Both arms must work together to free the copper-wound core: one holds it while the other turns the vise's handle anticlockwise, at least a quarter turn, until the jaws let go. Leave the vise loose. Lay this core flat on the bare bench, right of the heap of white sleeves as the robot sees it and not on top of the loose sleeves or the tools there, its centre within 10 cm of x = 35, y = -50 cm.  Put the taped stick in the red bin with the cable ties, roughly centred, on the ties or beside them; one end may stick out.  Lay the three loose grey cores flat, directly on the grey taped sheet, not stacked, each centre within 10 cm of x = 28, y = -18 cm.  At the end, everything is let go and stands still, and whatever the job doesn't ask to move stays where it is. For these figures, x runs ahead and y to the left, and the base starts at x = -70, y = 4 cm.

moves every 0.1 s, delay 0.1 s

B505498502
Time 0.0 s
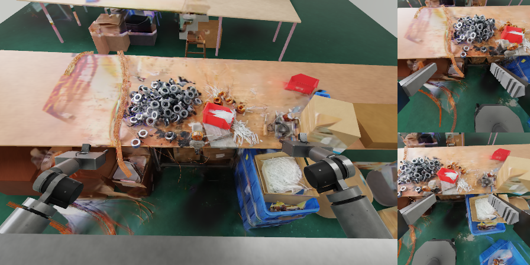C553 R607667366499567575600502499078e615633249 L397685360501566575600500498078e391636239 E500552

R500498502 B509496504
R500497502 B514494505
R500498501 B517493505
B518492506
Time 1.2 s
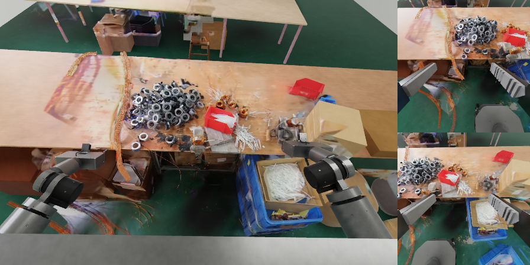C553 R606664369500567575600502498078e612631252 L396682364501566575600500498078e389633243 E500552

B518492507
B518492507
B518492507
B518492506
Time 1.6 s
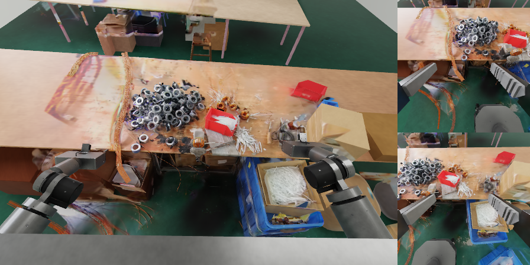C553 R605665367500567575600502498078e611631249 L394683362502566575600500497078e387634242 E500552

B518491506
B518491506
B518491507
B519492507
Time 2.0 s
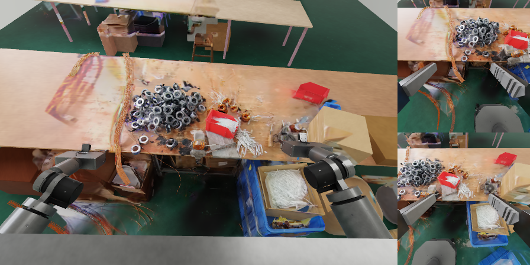C553 R609664365501567575600502497078e614630247 L398682361502566575600500497078e390633241 E500552

B519492507
B519492507
B518492506
B518491506
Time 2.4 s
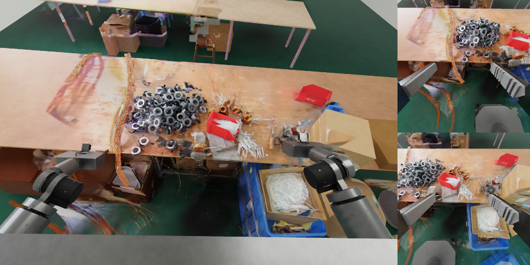C553 R602663366500567575600502498078e609629248 L392681360501566575600500498078e386632239 E500552

B518491506
B518491507
B518492507
B518492507
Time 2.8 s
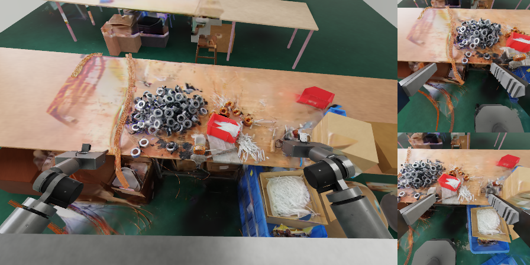C553 R600664371500567575600502498078e606630254 L389682366501566575600500498078e382633245 E500552

B518492507
B518492506
B518491506
B518491506
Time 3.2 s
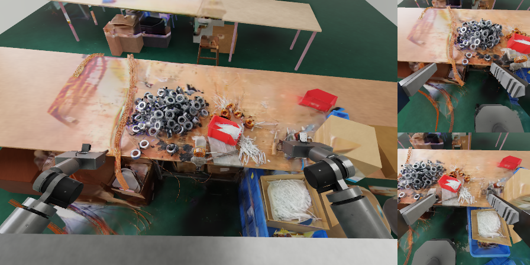C552 R604664373499567575600502499078e611630255 L394682365501566575600500499078e388633245 E500552

B518491506
B518492506
B518492507
B518492507
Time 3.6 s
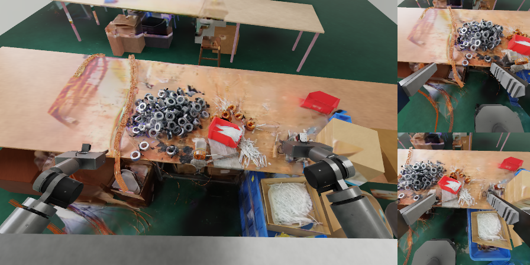C553 R607669371500567575600502498078e613635253 L397687366501566575600500498078e390638245 E500552

B518492507
B519491507
B519491506
B519491506
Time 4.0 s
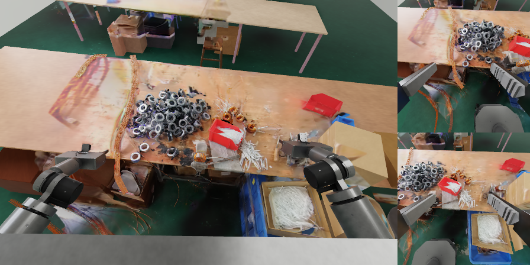C552 R608664367500567575600502498078e614631249 L398682362502566575600500497078e391633242 E500552

B518491507
B518492507
B518492507
B518492506
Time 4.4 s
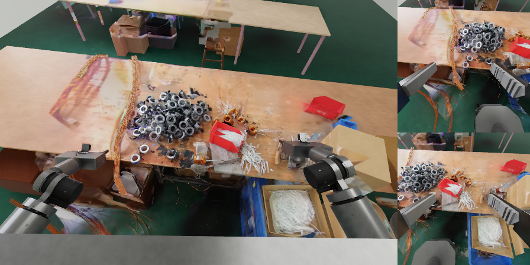C553 R606667372500567575600502498078e612633254 L396685367501566575600500498078e389636246 E500552

B518492506
B518491506
B518491506
B518491507
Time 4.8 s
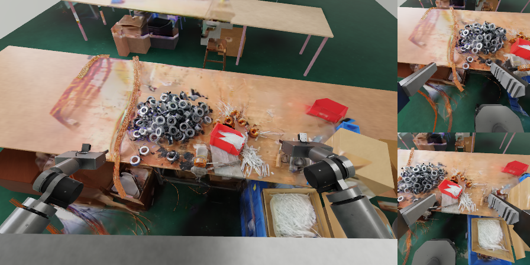C553 R605667366500567575600502498078e612634249 L395685360501566575600500498078e388636240 E500552

B518492507
B518492507
B518492507
B518492506
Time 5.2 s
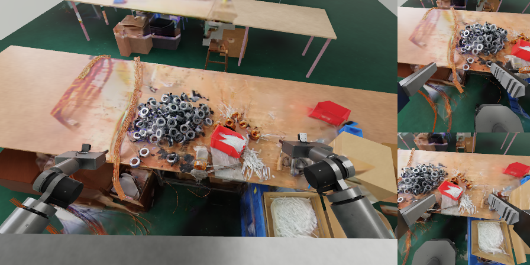C553 R602666370500567575600502498078e608633252 L392684365502566575600500497078e385635245 E500552

B518491506
B518491506
B518491507
B518492507
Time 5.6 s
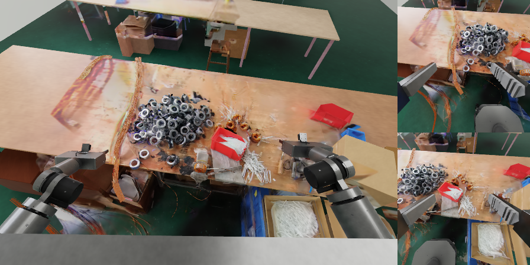C553 R605666367500567575600502499078e612632249 L395684361501566575600500498078e389635240 E500552

B518492507
B518492506
B518492506
B518491506
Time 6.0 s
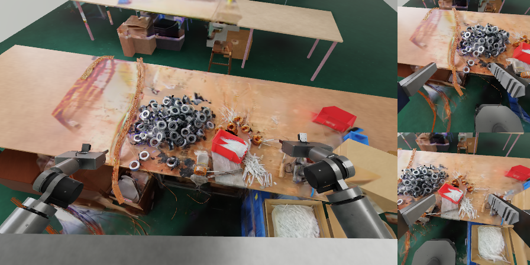C553 R607666368500567575600502498078e613633250 L397684362501566575600500498078e390635242 E500552

B518491507
B518491507
B518491507
B518492507
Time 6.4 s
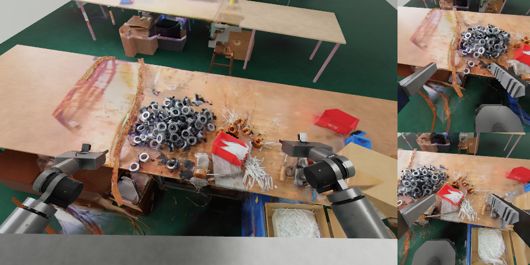C553 R605664367500567575600502498078e611630249 L395682361501566575600500498078e388633241 E500552

B518492506
B518492506
B518492506
B518491507
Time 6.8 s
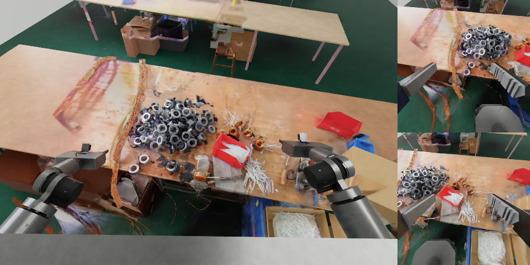C552 R606665372500567575600502498078e612631254 L395683366501566575600500498078e389634245 E500552

B518491507
B518491507
B518491507
B518492506
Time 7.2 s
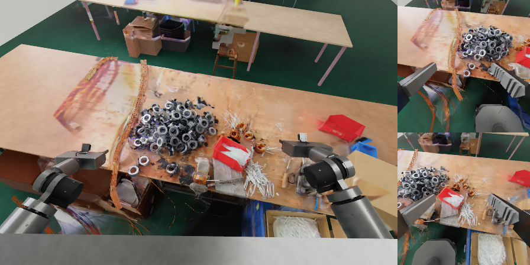C553 R605665370500567575600502499078e612632252 L395683363501566575600500498078e388634243 E500552

B518492506
B518492506
B518492507
B518491507
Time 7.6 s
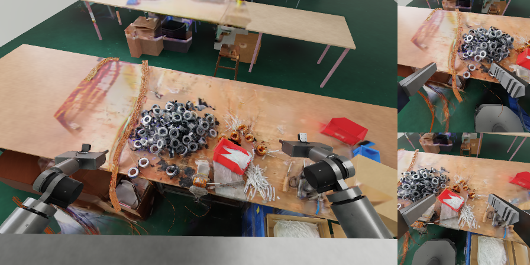C553 R607665369500567575600502498078e614631252 L397683363501566575600500498078e391634243 E500552

B518491506
B518491506
B518491506
B518492507
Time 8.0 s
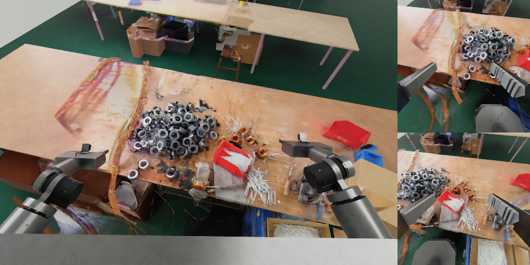C553 R607667367500567575600502499078e614633249 L397685360501566575600500498078e391636240 E500552

B518492507
B518492507
B518492507
B518491506
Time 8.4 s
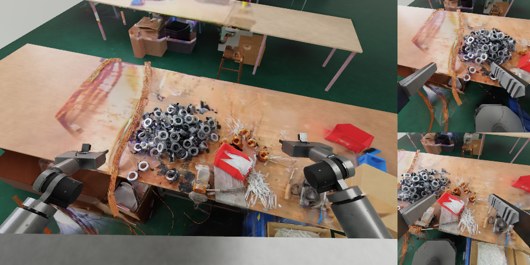C553 R607670369500567575600502498078e613637252 L396688364501566575600500498078e390640243 E500552

B518491506
B518491506
B518491507
B518492507
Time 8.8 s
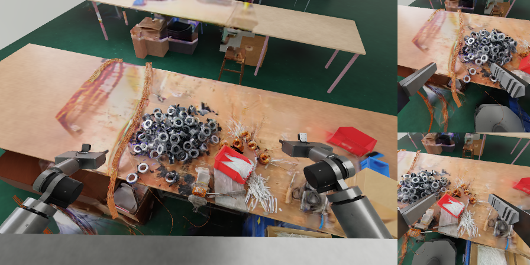C553 R608667367500567575600502499078e615633250 L398685361501566575600500498078e391636240 E500552

B518492507
B518492507
B518492506
B517491506
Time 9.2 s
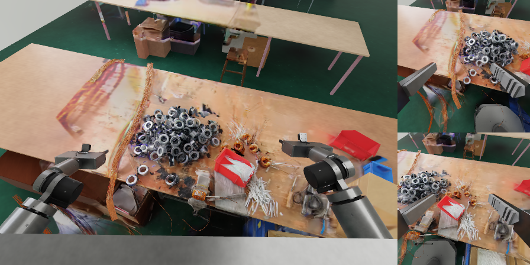C553 R602666370501567575600502497078e608633252 L392684366502566575600500497078e385635245 E500552

B517491506
B517491506
B518492507
B518492507
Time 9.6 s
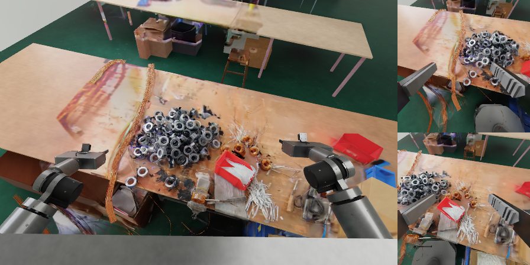C553 R604666369501567575600502497078e610632252 L394684365502566575600500497078e386635245 E500552

B518492507
B518491507
B518491506
B518491506
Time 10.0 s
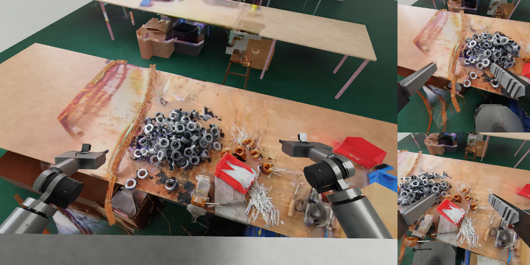C553 R608666370500567575600502498078e614632252 L398684364501566575600500498078e391635244 E500552

B518492506
B518492506
B518492507
B518491507
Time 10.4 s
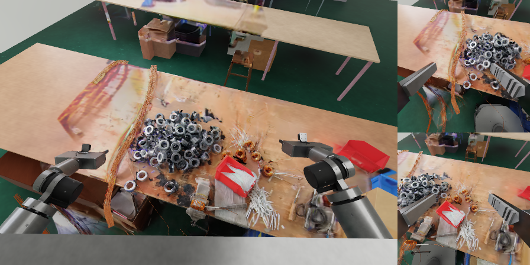C553 R605668364499567575600502499078e613635246 L395686356501566575600500499078e389637236 E500552

B518491507
B513493505
B508495503
hold
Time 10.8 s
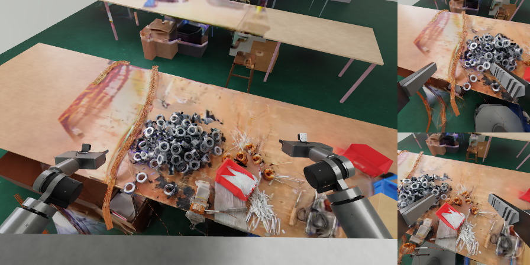C552 R605664369501567575600502497078e609631251 L394682366502566575600500497078e386633245 E500552

hold
hold
hold
R500504499500505506469 L500503503506501504467
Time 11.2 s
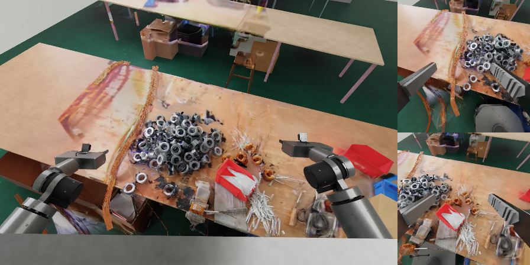C553 R607665368500567575600502498078e612632249 L397683363502566575600500498078e392635241 E500552

R499508498500511512469 L501506505512503509467
R498509498500512514488 L502506505514503510487
R498509497500512514500e498501495 L502507505514503510500
R499509497500512514500e499501495 L502507505514503510500
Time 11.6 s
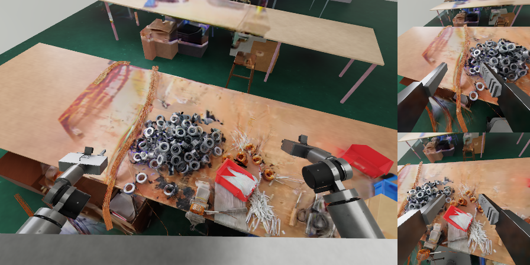C553 R606669367500566575595524480048e608633248 L396686365496550587599516495046e404634239 E500552

R500510497500512513500 L504506505515503509500
R499509498500512514500 L503507505514502509500
R498509498500512514500 L503505507514501507500
R499510497500512514500 L500506507515502508500
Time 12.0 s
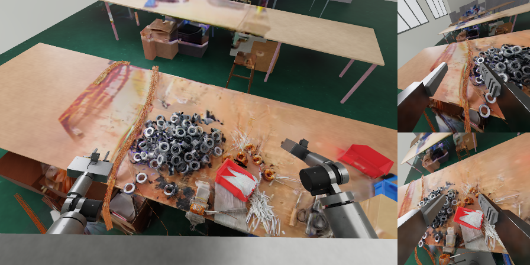C553 R607673366500566575583542463048e605633246 L399690367495530595595531495046e419630247 E500552

R499509497500512514500e497501495 L501504507515502509500
R499511497500508509500e504501495 L501507508510501506500
R499513497500503503500 L500507509505501502500
R499513496500503503500 L500509509504501502500
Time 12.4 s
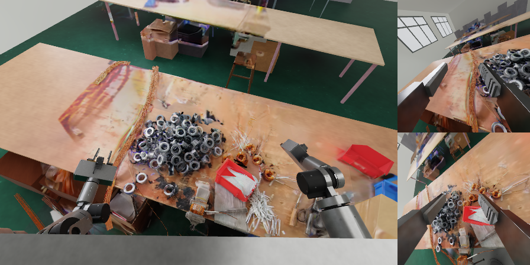C553 R606678365500566575571553453048e603635244 L399694369496515599592540498046e412630260 E500552

R499513496500503504500 L500509509504500503500
R499516496500503504500e507525497 L501512509504500502500e500525502
R499516496500503503500e509526497 L502513507503501502500e501526500
R500516496500502502500 L502514506503501502500e504524502
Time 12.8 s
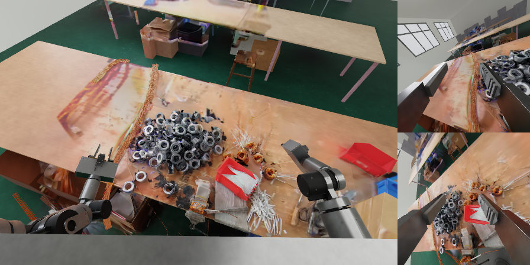C553 R605680360501566575565557449048e601639240 L399695372497509600590544499046e406632266 E500552

R499516497500503503500 L501514507504500502500
R499512498500502503500 L501510505
R499511497500502503500e507516498 L501509505502501502500e498513508
R499512496500503503500e508522498 L502509508503501503500e501519504
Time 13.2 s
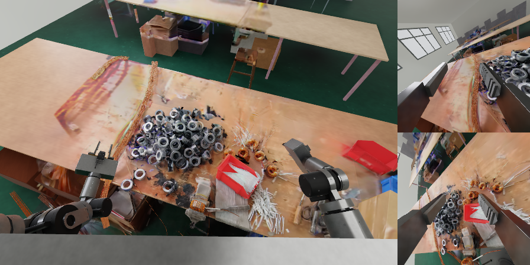C553 R608673360500565576561560448048e605637240 L403688374497504600589546501046e409629268 E500552

R499516496500503503500 L502514507503500502500
R499516497500503503500 L502513507504501502500
R499516497500503503500 L502513507504501503500
R499516496500503503500e506526499 L501513508504500503500
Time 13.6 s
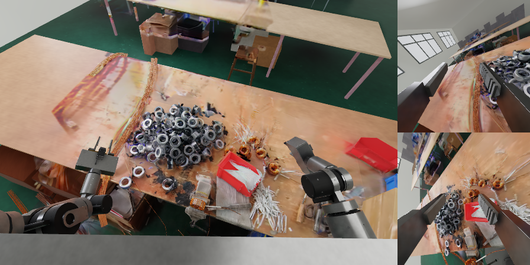C553 R601673356500566575556563446048e602639237 L398686374497499600587550503046e402630268 E500552

R499516496500503503500e508526499 L502513508503501502500
R500516496500502503500 L501514507503501502500
R500511498500502503500 L501510504503500502500
R499512498500502503500 L502509505503500502500
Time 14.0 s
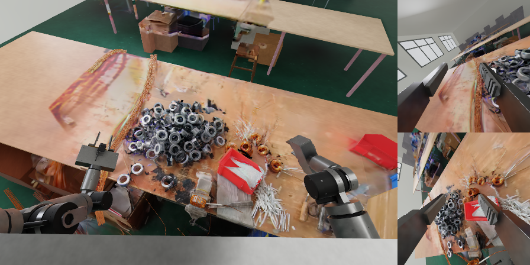C552 R604664358500566575551565443048e605634241 L401677380498495600585552504046e404624274 E500552

R499514496500503503500 L502511507503501502500
R499516496500503503500e506524500 L502513507503501502500
R499516497500503503500e509524501 L502514507504501502500
R500516496500503503500 L502514507504501502500
